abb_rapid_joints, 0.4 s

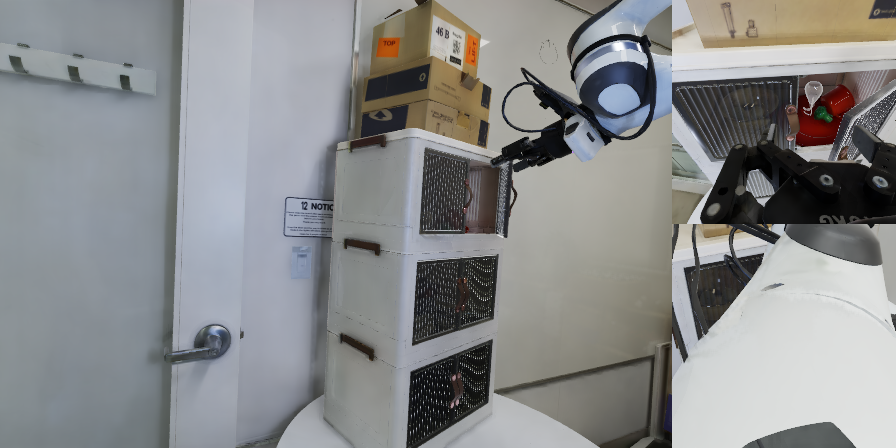R joints -21 -15 2 -131 107 165 68, 587 -223 755, 93 -5 -36, -6 -100 -2, 86. Camera 152 570 628, 82 -57 -4, -57 -82 5
MoveAbsJ [-21.0,-15.0,1.5,-131.1,107.2,164.9,68.5], vmax, fine, tool0;
g_MoveTo 86.4;

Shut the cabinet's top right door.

MoveAbsJ [-20.2,-6.0,2.0,-122.7,104.7,158.8,66.9], vmax, fine, tool0;
g_MoveTo 86.6;
